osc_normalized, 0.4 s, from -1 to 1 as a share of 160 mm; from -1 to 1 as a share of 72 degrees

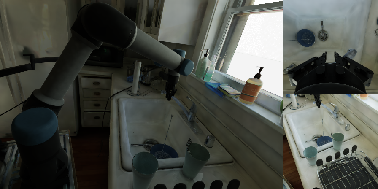R 691 140 148, 0 0 -100, 33 94 0, 28. Camera 82 -461 525, 50 76 -42, 86 -49 14

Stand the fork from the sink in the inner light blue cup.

[-0.363, -0.140, -0.141, 0.011, 0.033, -0.001, 0.35]
